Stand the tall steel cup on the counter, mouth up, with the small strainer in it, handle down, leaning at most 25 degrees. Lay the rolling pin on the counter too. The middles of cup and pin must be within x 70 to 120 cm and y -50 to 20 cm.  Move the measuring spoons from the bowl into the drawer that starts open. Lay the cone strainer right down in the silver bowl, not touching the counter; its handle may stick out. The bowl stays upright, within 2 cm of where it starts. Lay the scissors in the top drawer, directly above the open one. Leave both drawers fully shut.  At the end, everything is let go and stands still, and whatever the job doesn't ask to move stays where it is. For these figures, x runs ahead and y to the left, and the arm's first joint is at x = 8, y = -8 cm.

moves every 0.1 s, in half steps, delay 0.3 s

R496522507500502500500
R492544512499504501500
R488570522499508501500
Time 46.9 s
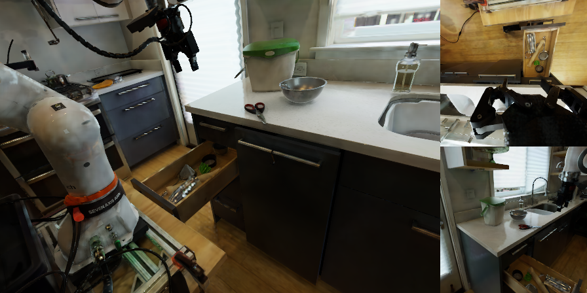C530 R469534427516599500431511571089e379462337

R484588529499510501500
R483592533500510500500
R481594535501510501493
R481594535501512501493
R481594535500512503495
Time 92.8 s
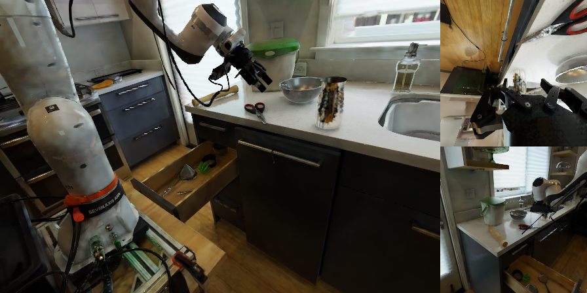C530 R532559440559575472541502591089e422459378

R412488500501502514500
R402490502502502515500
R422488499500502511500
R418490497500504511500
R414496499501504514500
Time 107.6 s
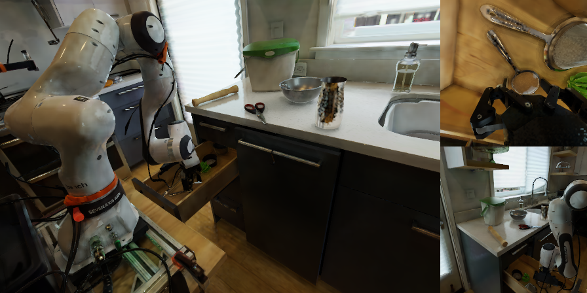C530 R447670447505600499532499595089e430502429

R503498497499470504500
R503500497499458504500
R506500497500454506500
R507502498500452506500
R507502501500450506500
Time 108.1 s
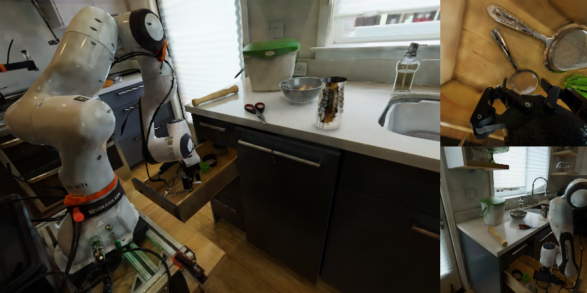C530 R447669447505600499520500598089e431501428

R507506501500450506500
R507508504500450506500
R507510507500450506500
R509512508500450506500
R509516508500464503500
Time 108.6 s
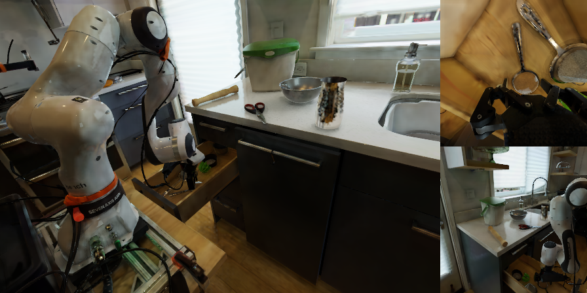C530 R447668446502600500488500599089e434501427

R509520508500480503500
R506522508499492501500
R504526507
R504528507
R503530506
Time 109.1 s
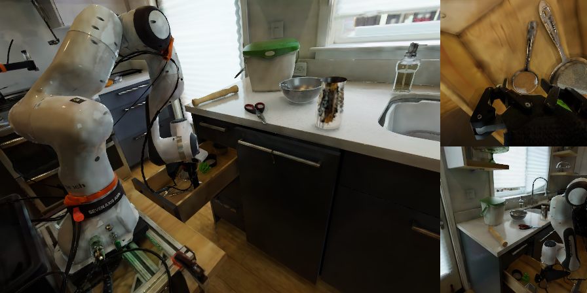C530 R447668446501600501467499594089e436501426

R503530506
R504528507
R503526508
R503524508
R503524508
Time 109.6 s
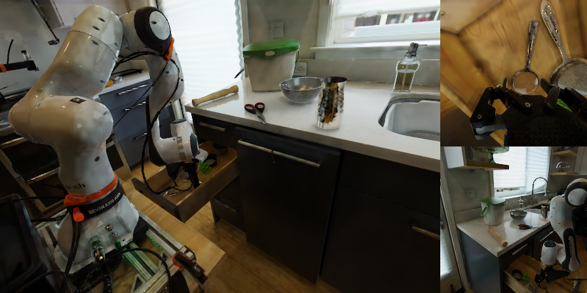C530 R447669446501600501467500594089e437502426

R502522507
R500518503
R500510500
hold
R500500500
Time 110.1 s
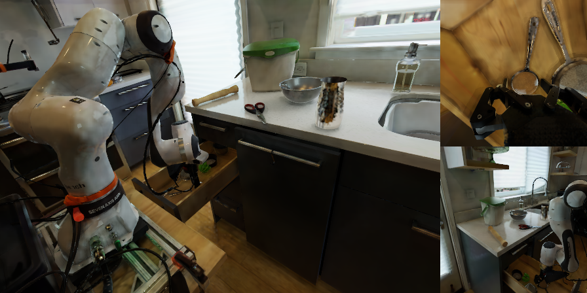C530 R448672447500600501466499594089e437503427

hold
hold
hold
hold
hold
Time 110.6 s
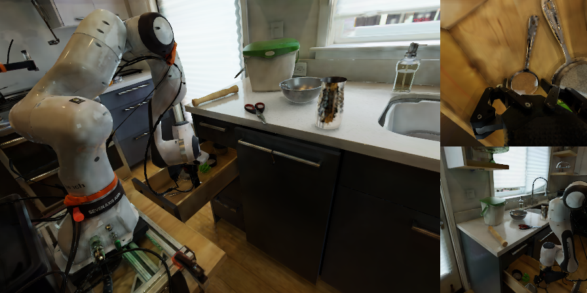C530 R448672448500600501467499594089e438504427

R501500493499498499495
R501502490497498500495
R501502490497498500494
R502504486
R502502486
R501504487
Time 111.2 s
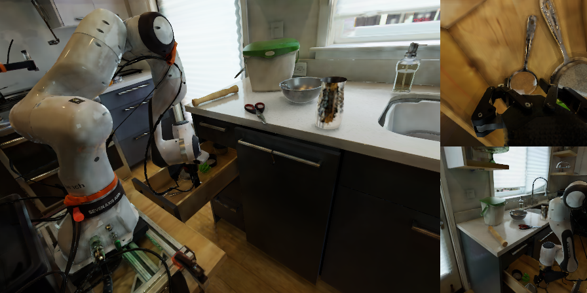C530 R448671448500600502466498594084e438504427

R499502486
R499502486
R499500486496500499493
R499500486496500499493
R499500486496500499460
R499504486497500500460
R499504486497500500460
